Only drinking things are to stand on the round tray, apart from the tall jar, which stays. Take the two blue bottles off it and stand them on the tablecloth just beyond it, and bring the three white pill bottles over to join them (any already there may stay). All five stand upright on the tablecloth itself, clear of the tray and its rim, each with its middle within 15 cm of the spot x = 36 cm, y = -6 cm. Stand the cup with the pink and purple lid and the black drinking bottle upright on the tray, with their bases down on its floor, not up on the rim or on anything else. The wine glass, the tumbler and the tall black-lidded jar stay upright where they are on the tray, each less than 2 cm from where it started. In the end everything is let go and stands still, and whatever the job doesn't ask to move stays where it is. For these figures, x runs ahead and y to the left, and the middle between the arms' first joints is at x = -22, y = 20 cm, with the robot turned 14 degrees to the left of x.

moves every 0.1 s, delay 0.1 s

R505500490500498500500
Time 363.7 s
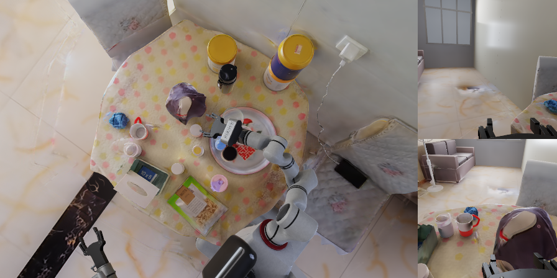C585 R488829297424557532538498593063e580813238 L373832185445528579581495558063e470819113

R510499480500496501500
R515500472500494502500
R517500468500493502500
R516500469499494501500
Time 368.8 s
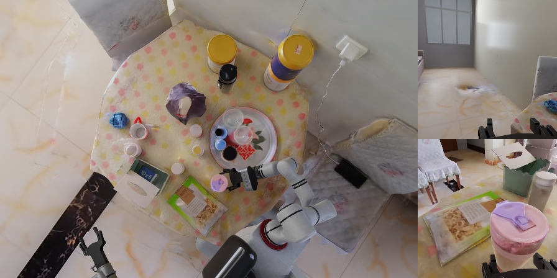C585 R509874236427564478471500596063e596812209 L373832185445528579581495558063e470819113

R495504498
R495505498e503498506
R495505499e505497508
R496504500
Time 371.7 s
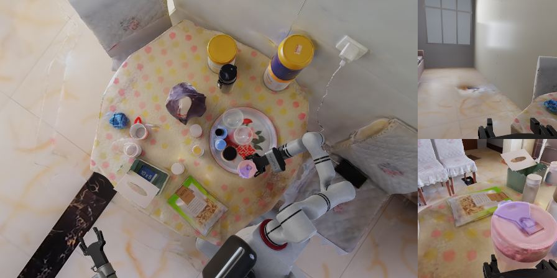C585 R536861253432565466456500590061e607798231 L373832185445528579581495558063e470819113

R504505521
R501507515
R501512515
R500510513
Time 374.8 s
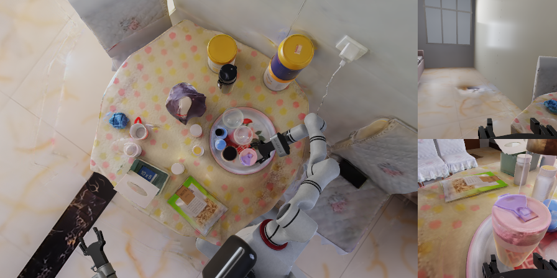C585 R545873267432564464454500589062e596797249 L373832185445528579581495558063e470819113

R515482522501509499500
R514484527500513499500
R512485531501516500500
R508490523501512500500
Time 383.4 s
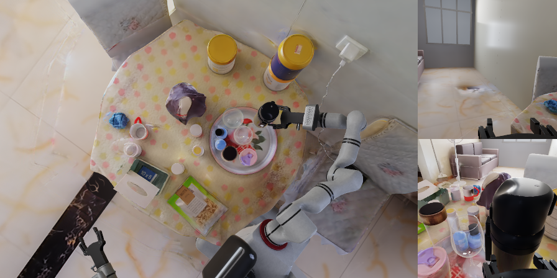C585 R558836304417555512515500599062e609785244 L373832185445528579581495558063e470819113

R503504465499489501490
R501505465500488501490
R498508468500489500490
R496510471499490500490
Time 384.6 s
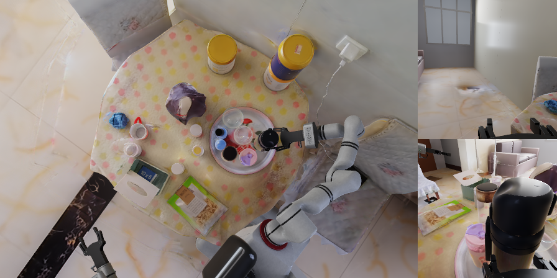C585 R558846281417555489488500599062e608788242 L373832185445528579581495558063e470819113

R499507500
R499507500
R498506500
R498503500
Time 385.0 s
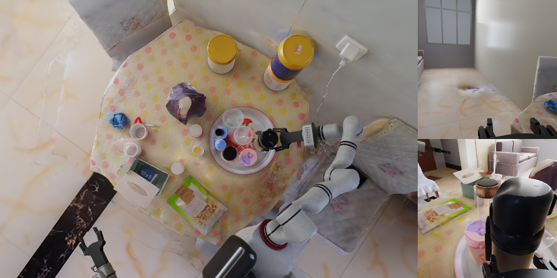C585 R558849281417555490488500599062e607789243 L373832185445528579581495558063e470819113

hold
hold
hold
R500500500500499500514
hold
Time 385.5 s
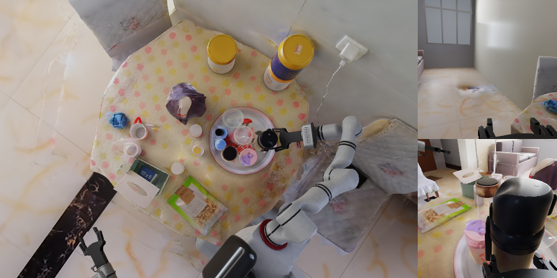C585 R558850281417554489487500599062e607789243 L373832185445528579581495558063e470819113

hold
hold
hold
R508496501
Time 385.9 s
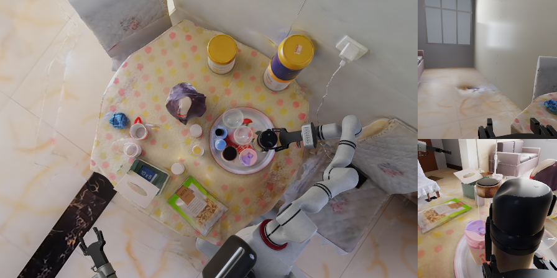C585 R558849281417554489487500599063e607788244 L373832185445528579581495558063e470819113

R515491502
R517490507501502497500
R517491511502504495500
R518494518503507491500
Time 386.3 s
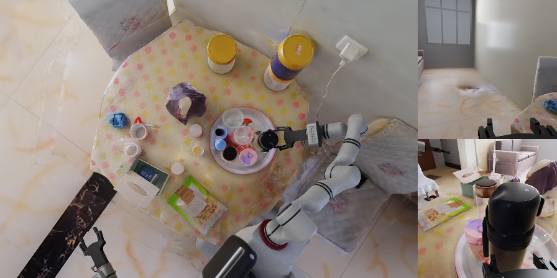C585 R564846283418557492490499599063e609785244 L373832185445528579581495558063e470819113

R517497524503509487500
R513498528503510485500
R511499529503510484500
R505500531503511484500
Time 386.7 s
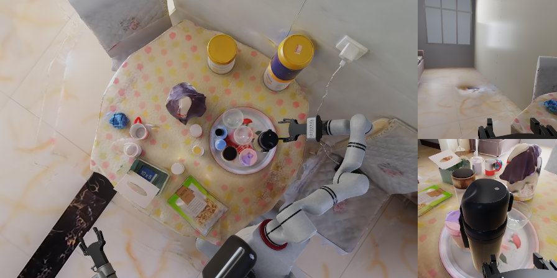C585 R569844294431572505504497600063e613782240 L373832185445528579581495558063e470819113

R500501532502512485500
R492501531502511487500
R487502531502511487500
R480501529502510489500
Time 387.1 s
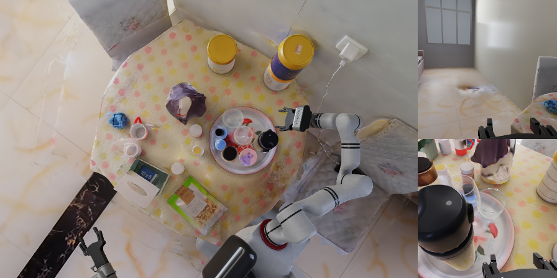C585 R566845307449584517523494597063e614779241 L373832185445528579581495558063e470819113

R477501527501509490500
R474501525501509491500
R471500524502509492500
R482500514502505495500
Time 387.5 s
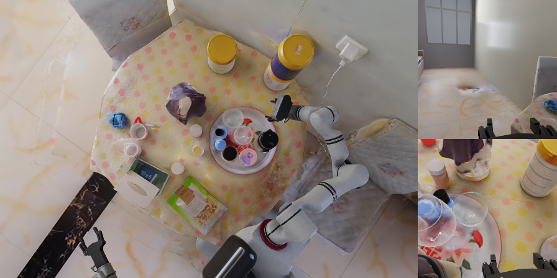C585 R555846316463590524537491592063e609777249 L373832185445528579581495558063e470819113

R480500512501505496500
R475503514500509495500
R477498511501504497500
R477499509501505496500
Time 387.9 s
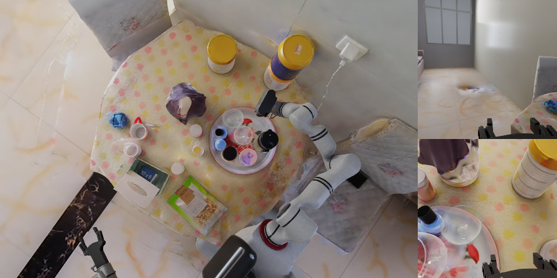C585 R547847320469591527544489589063e603776255 L373832185445528579581495558063e470819113

R473502509500510495500
R474498508502505497500
R475499505502506497500
R471502502500511496500
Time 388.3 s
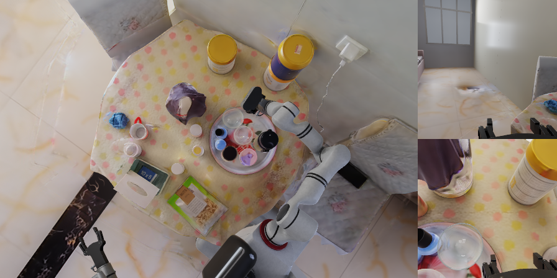C585 R538847323479593531556486581063e594777263 L373832185445528579581495558063e470819113

R471499502501506498500
R472499500501507498500
R471502495500512497500
R470500495501508498500
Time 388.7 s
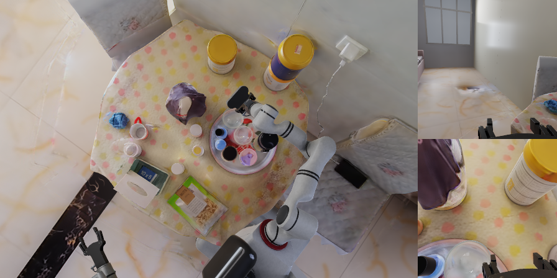C585 R525848322486593534568484572063e582778268 L373832185445528579581495558063e470819113

R472500492501510497500e464509507
R471502488501514497500
R471501488501509498500
R476501485501510498500
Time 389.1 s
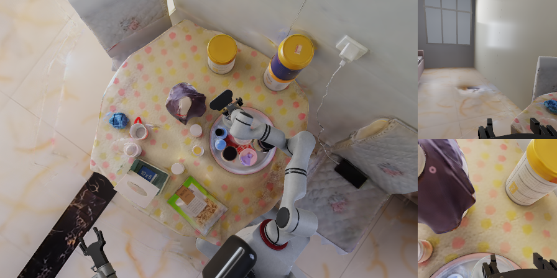C585 R514848318495593536578481560063e566781271 L373832185445528579581495558063e470819113

R477502480501515498500
R480502483501509498500
R484502480501510498500
R486503474501516498500
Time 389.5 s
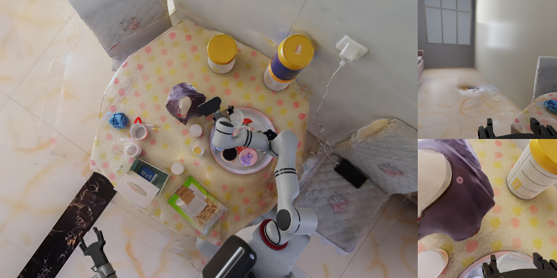C585 R508849311505592538588478542063e554783270 L373832185445528579581495558063e470819113

R487502480501509498500
R491502479501509498500
R494503474501514498500
R492504477500509498500
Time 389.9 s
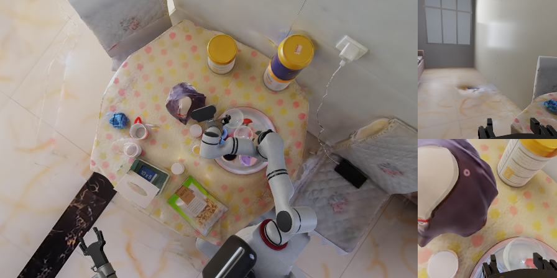C585 R504850302512592538593476527063e544785267 L373832185445528579581495558063e470819113

R495503481501507498500
R498503482501509498500
R498504482501508499500
R498503486501506499500
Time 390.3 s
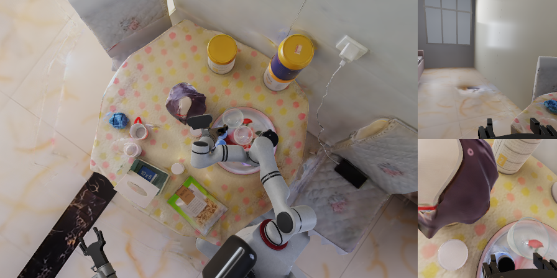C585 R502851293519591536596474513063e537787264 L373832185445528579581495558063e470819113

R499502490500503499500e493495500
R499502492500503499500e495493501
R499501495501503499500
R499502495501503499500
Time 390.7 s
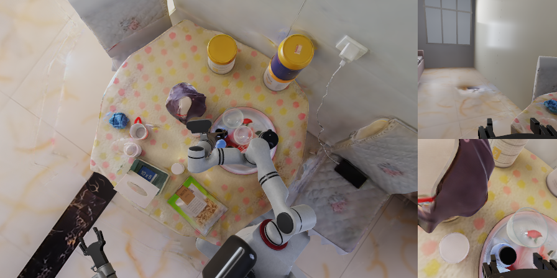C585 R502852290522591536596473508063e534786263 L373832185445528579581495558063e470819113

R499503494500503499500
R500502494500503499500
R499502494500503500500e496495501
R500501496e498494502
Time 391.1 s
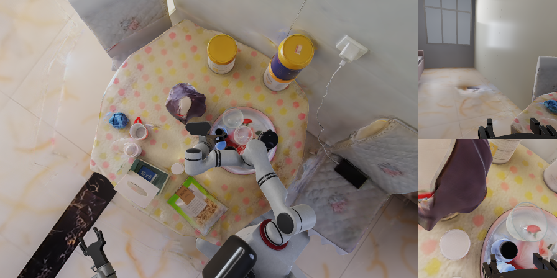C585 R502854286525591534596473502063e532786262 L373832185445528579581495558063e470819113

R500499500
hold
hold
hold
R503508504501500499487
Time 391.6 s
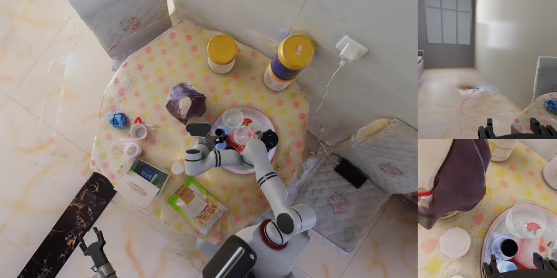C585 R502853286525591534596473502063e533786262 L373832185445528579581495558063e470819113

R505516507501500499487
R507520507500500500491
R506518506
R506515505
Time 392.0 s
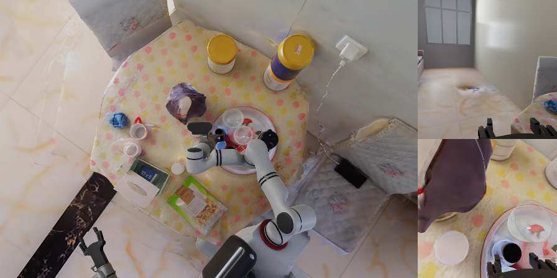C585 R504860289525590535596473502050e534788262 L373832185445528579581495558063e470819113

R504511504
R503508503
R502507502
R502507502
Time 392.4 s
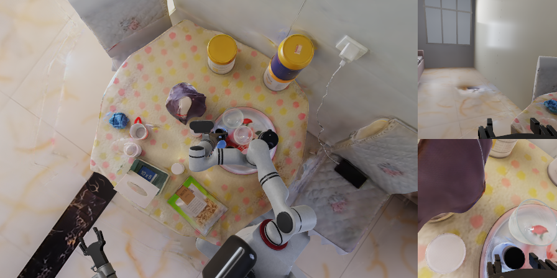C585 R505864290525590535596473502050e536789262 L373832185445528579581495558063e470819113

R502507503e501498502
R503507503e501498502
R502506503
R502504502
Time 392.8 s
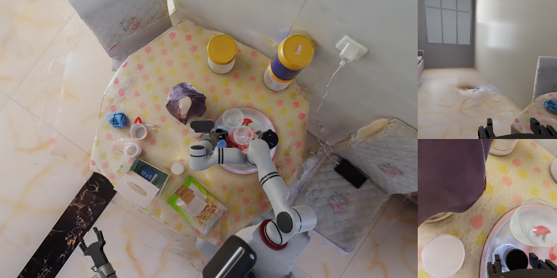C585 R505866291525590535596473502050e537789262 L373832185445528579581495558063e470819113

R501502501
hold
hold
hold
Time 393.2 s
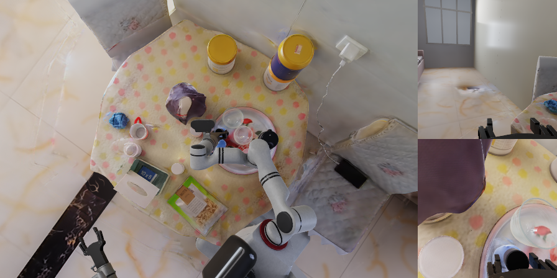C585 R505867292525590535596473502050e537789262 L373832185445528579581495558063e470819113

R501500500500500499460
R501500500500500500460
R500500500500500500463
R501500501500500500467
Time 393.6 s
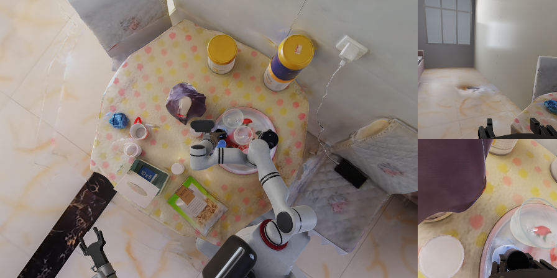C585 R505867291525590535596473502034e537789262 L373832185445528579581495558063e470819113

R500500500500500500467
R500500500500500500467
R500489500
R500479500
R497463502
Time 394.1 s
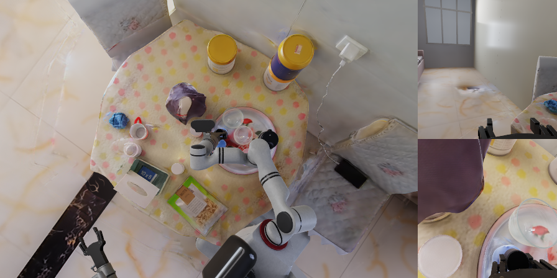C585 R506863291525590535596472503034e536787263 L373832185445528579581495558063e470819113

R496454502500498500490
R487454506501492500490
R481459509501488500490
R480469514500485501490
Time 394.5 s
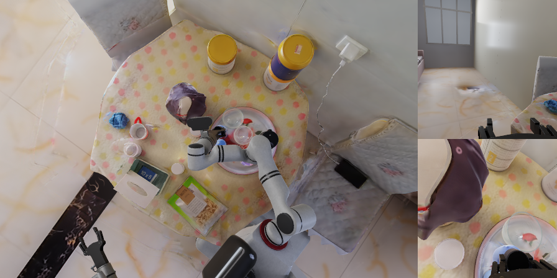C585 R501846293522590537595472512034e535779266 L373832185445528579581495558063e470819113

R483478518500484501490
R494486526501484501490e515481512
R501490532501484501490e524483514
R512495535500486500490
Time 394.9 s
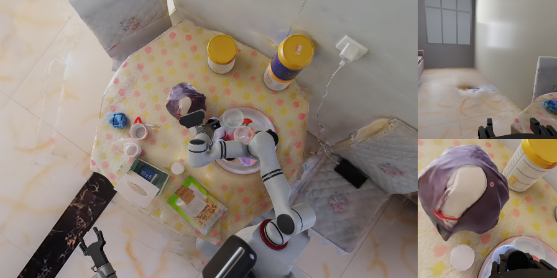C585 R497839303511590541589472536034e539773270 L373832185445528579581495558063e470819113

R515499535500487500490
R516502532500489500490
R513506532501489501490
R511510533501487501490
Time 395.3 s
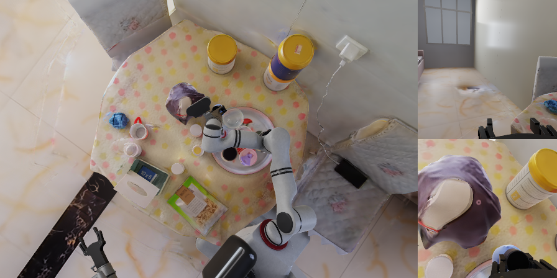C585 R502840316503590543580472553034e550771273 L373832185445528579581495558063e470819113

R510509529500489500490
R507514527500490501490
R502519527500487501490
R504519523500489500490
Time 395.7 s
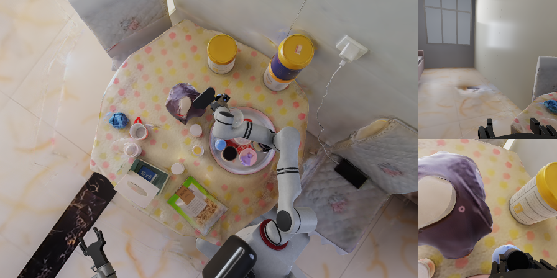C585 R505846328495590543568472568034e557772274 L373832185445528579581495558063e470819113

R502522520500490501490
R500527519499488501490
R502525516499491501490
R500520512500493501490
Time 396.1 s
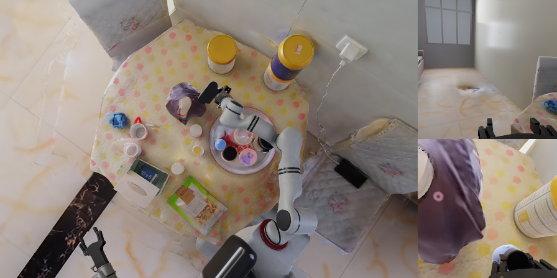C585 R506855336488590541557472577034e559775273 L373832185445528579581495558063e470819113

R498518509500494501490
R499516508500495501490
R499513506500496500490
R499508503
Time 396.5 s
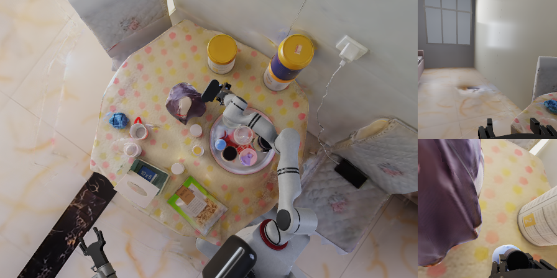C585 R507862340485590540551472582034e558778272 L373832185445528579581495558063e470819113

R497507501499499501490
R497507500
R498507500
R497507500500499500490
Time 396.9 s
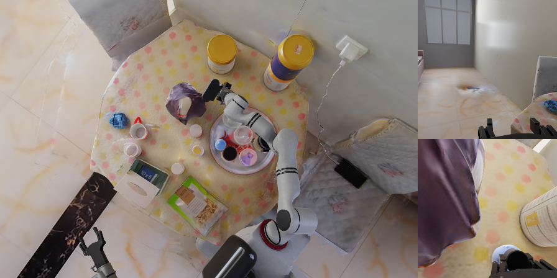C585 R506865340484590540550473582034e557780272 L373832185445528579581495558063e470819113

R498507500
R498506500
R499504500
hold
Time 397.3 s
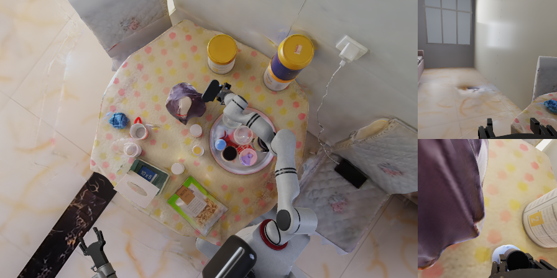C585 R506867340484591539550473582034e556781271 L373832185445528579581495558063e470819113

hold
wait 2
R499500500501499500516
R499500500501499500516
R500500500500500500514
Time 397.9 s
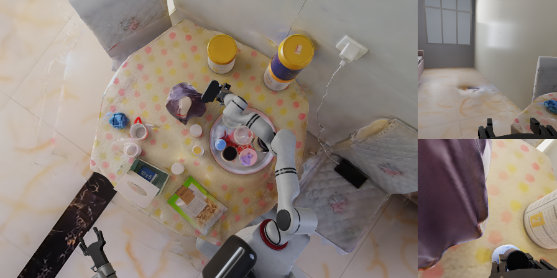C585 R505867340484590540549472583046e556781271 L373832185445528579581495558063e470819113

hold
hold
hold
hold
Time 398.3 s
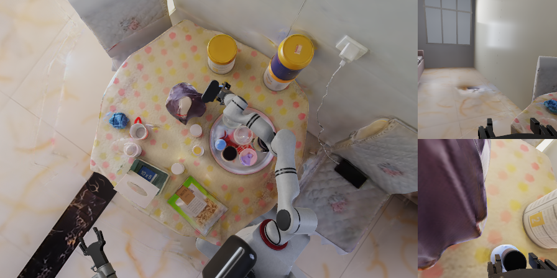C585 R506867341484590540549472583048e557781271 L373832185445528579581495558063e470819113

R501493497
R503486494
R505481491499500499500
R506481488499500498500
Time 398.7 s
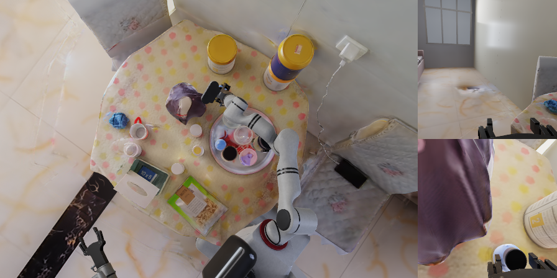C585 R506864338484591539549473583048e559779272 L373832185445528579581495558063e470819113

R500483479496499496500
R498487471493498493500
R495489475494498494500
R494491474494498494500
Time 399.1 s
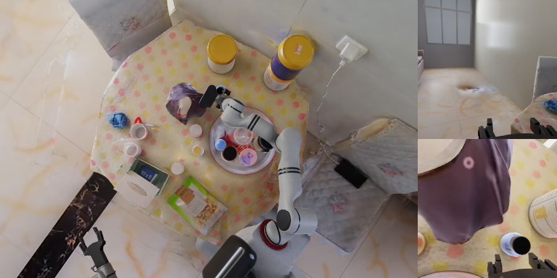C585 R505857327490594532545476586048e558775273 L373832185445528579581495558063e470819113

R495492469492498493500
R492492466491497493500
R493495466491497493500
R493497464491497494500
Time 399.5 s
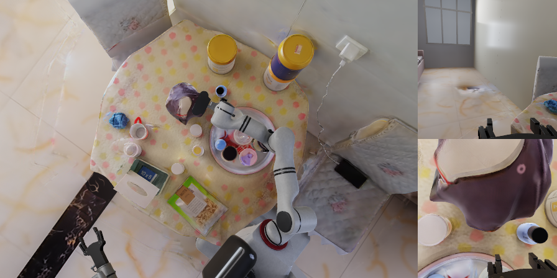C585 R504854315499598520540482590048e551772273 L373832185445528579581495558063e470819113

R493498464490497494500
R495499464490497494500
R495499463491497494500
R495500464491496494500
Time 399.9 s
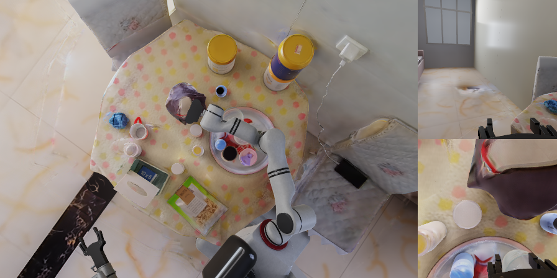C585 R502854300507599507535491593048e543771272 L373832185445528579581495558063e470819113

R496503467492497494500
R497505470494497495500
R498505475495498496500
R499504480496498497500
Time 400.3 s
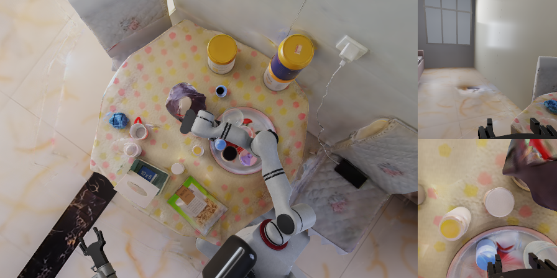C585 R501855288514599498531497595048e537772270 L373832185445528579581495558063e470819113

R499503486498499497500
R499504489498499498500
R499504491
R501504492499499498500
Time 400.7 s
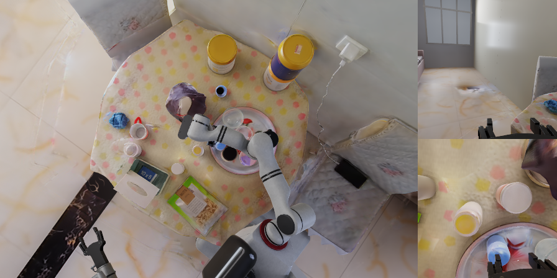C585 R500856283517598496530499595048e535773268 L373832185445528579581495558063e470819113

R501504492
R500503493
R500503494499499499500
R501503494
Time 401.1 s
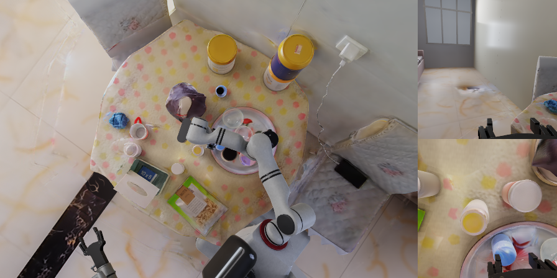C585 R501858280519598495529500596048e534774268 L373832185445528579581495558063e470819113

R500502495
R500501498
hold
hold
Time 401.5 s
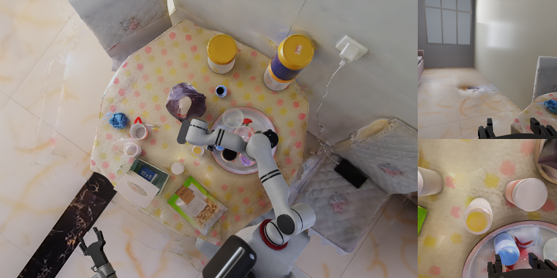C585 R501858279519598495529500596048e534775267 L373832185445528579581495558063e470819113

hold
R502510499499500499515
R504518498499500499515
R504521498500500500509
R504519499
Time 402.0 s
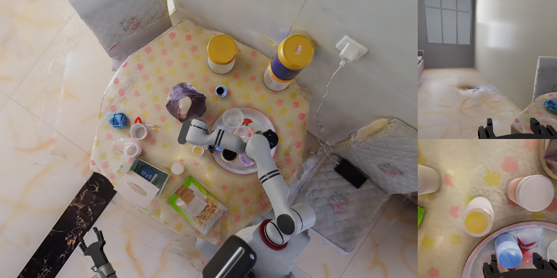C585 R501863279520598494529500596062e534776267 L373832185445528579581495558063e470819113

R503516499
R502513499
R502509500
R502507500
